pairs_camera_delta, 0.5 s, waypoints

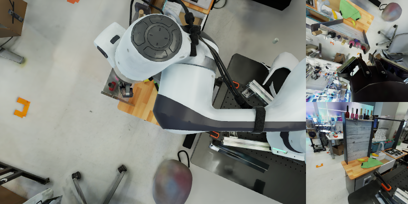R -91 -75 632, -28 4 96, 4 100 -3, 29. Camera 1259, 0 -5 -100

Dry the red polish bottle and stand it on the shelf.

done
